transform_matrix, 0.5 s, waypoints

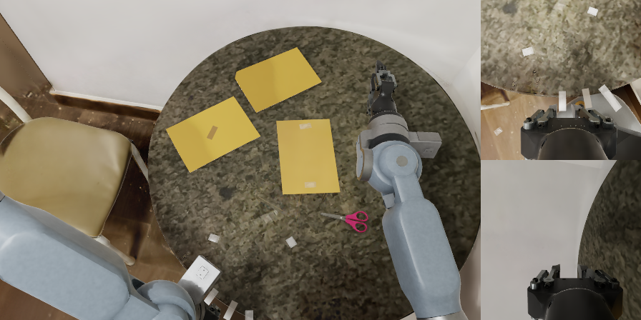R 746 -254 119, 95 -3 -31, -31 1 -95, 33. L 235 72 8, 17 -13 -98, -54 -84 2, 28. Camera 151 0 910, 41 3 -91, 8 -100 0
right matrix: -0.034 -0.311 0.950 0.746 -0.999 0.013 -0.032 -0.254 -0.003 -0.950 -0.311 0.119; gripper: 0.033
left matrix: 0.823 -0.543 0.167 0.235 -0.528 -0.840 -0.129 0.072 0.210 0.018 -0.978 0.008; gripper: 0.028

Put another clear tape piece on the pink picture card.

right matrix: -0.036 -0.312 0.949 0.746 -0.999 0.014 -0.034 -0.253 -0.002 -0.950 -0.312 0.118; gripper: 0.034
left matrix: 0.824 -0.541 0.168 0.236 -0.526 -0.841 -0.126 0.073 0.210 0.015 -0.978 0.011; gripper: 0.000
